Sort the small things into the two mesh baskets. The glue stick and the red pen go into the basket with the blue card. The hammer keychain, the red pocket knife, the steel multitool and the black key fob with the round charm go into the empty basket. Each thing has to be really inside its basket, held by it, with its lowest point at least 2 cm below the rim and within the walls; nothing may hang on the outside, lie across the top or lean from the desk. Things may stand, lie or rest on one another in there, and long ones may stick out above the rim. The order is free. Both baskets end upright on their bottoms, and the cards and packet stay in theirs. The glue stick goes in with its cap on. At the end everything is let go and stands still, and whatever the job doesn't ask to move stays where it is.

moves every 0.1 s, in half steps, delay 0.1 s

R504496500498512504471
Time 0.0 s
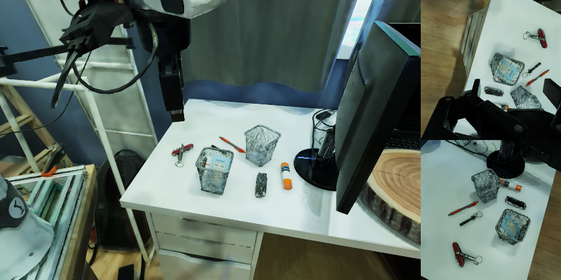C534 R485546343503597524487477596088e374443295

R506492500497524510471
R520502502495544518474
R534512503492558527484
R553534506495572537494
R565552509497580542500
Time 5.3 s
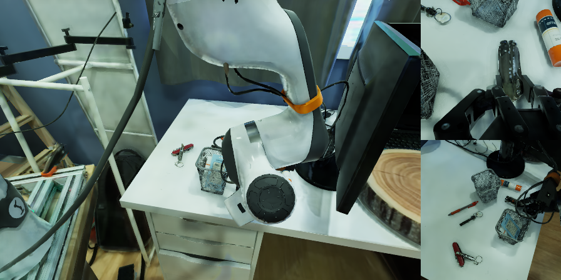C534 R538623361520571568596500472033e472474314

R500502496500500500467
R500502496500500500468
R500502496
R498502496
R498502496
R498502496
R498502496
R498502496
R498502496
R498502496
R498502496
R498502496
R498502496
R498502496
R498502496
R498502496
R498502496
R498502496
R498502496
R495478486
R492456479
R490410473
R484364475500496502490
R482326497490472505490
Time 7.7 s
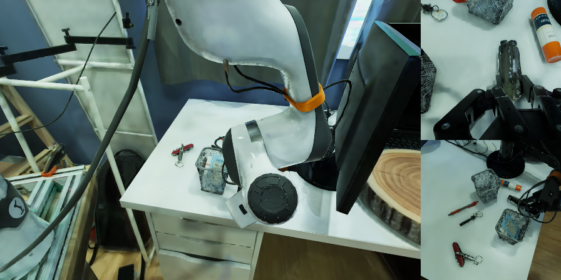C534 R540621358521572566596499471033e470472314

R477306518481448508490
R477318538470430506490
R476342550462422505490
R478376556460418501490
R486402555458416497490
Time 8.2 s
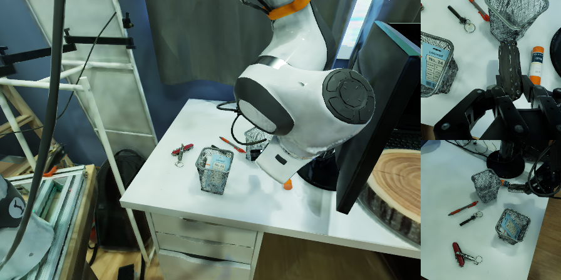C534 R540593362498582557600497509033e458458316

R494422553457416493490
R502432548459416489490
R507438546461416485490
R511444545462416481490
R517450545466414475490
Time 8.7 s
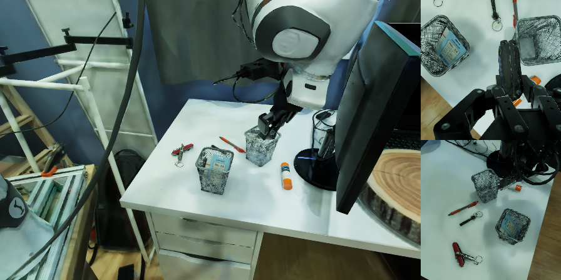C534 R540580374483595527579496561033e453456324

R520456547468412472490
R520462547471412468490
R522464546475410466490
R524466546481410461490
R528468548487410457490
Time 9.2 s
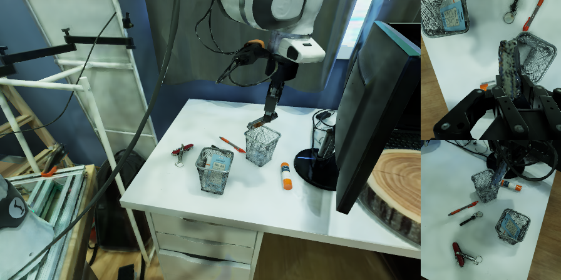C534 R542574385496600504534498594033e450456331

R524470548493410456490
R516472547497408456490
R507476542503408456490
R503476540507408455490
R498480532511414461490
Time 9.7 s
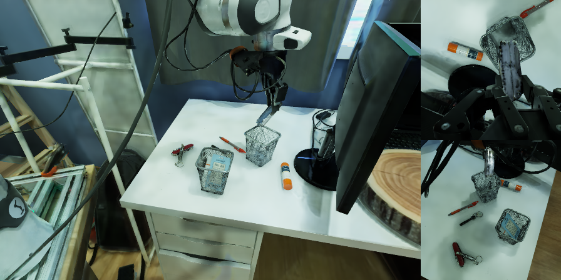C534 R549572398522597507478498597033e448456334

R496484524511422465490
R495488512512434471490
R493492509512446477490
R492498507511460483490
R492502507507472489490
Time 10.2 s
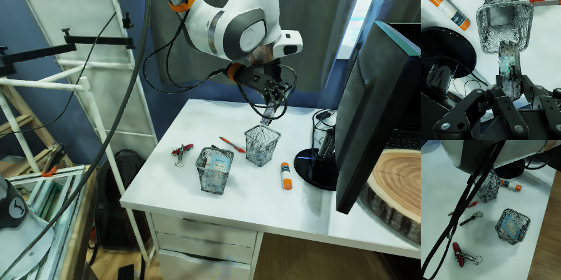C534 R550573404533591527438499579033e450455330

R494500506506484494490
R495494508504490496490
R495488508504494496490
R494484506502494496490
R496484504
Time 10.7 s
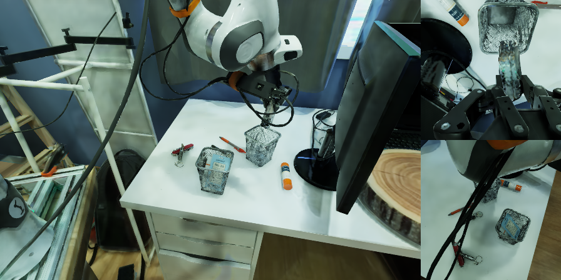C534 R550575404533589531432499574033e452456327

R496484502
R496486500
R496488498
R496490496
R496492494
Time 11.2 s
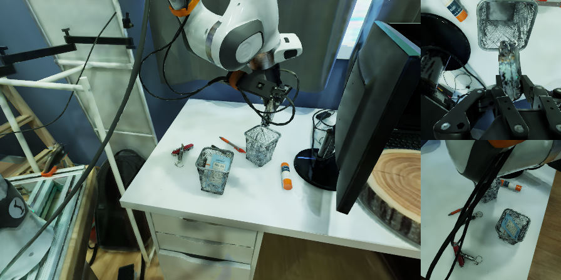C534 R550574405534588533431500572033e452456327

R496494496
R496496496
R498498498
hold
hold
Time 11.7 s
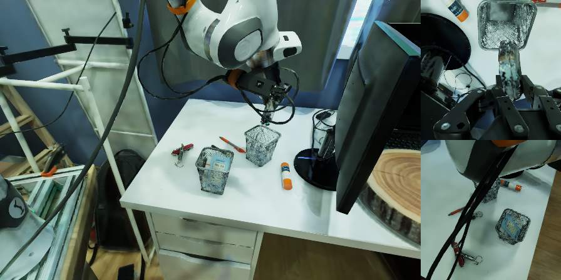C534 R549573404534588533431500572033e452455327

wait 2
R500524498500504502490
R498546494500508502490
R500576494500508500490
R502598498502508500490
R504614506
R509622509
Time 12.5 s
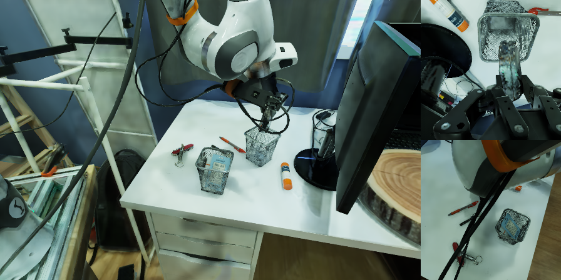C534 R547581402534589531432500573033e453458328

R513610509
R517598511
R521574514
R523556516
R523540516
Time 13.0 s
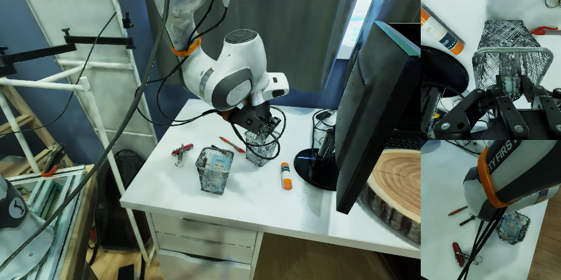C534 R546598401533589531433499574033e460466332

R521530516
R521520514
R519516513
R519514513500502498514
R517514513500502498510
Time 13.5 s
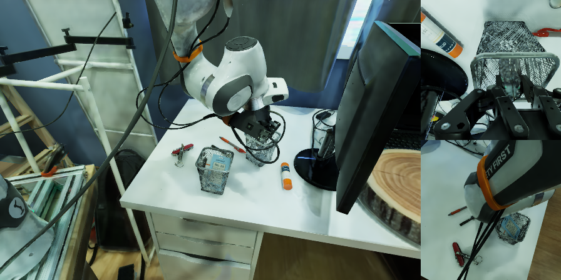C534 R547601402533589532433499574033e462468334

R517514511500502498510
R513516509
R508516505
R504514502
R502506500
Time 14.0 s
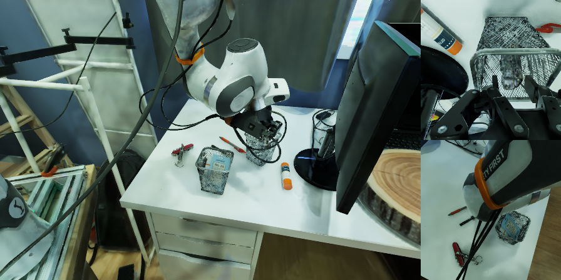C534 R549602403534589531433500574043e463470335

hold
R498496498
R498494500
R496496498
R496496498
R496496498
R496496498
R496496498
R496496498
R496496498
R496496498
R496496498
R496498498
R496498498
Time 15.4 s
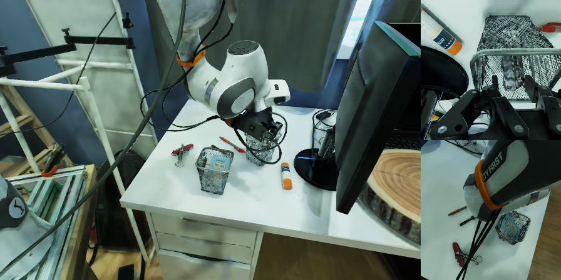C534 R549603404535588531433500574043e463471335

R496500496
R496500496
R496500498
hold
hold
hold
